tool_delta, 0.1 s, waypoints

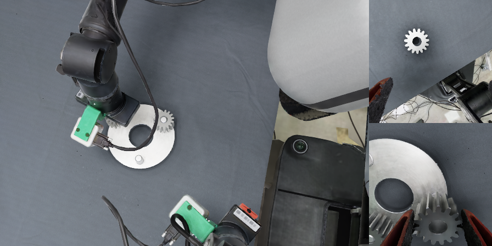R -134 775 282, -1 100 -3, -88 1 48, 42. L 64 705 52, 5 95 30, 64 -26 72, 90. Camera 831, 0 95 32, 100 0 0

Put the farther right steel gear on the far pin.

R501500505500501500487
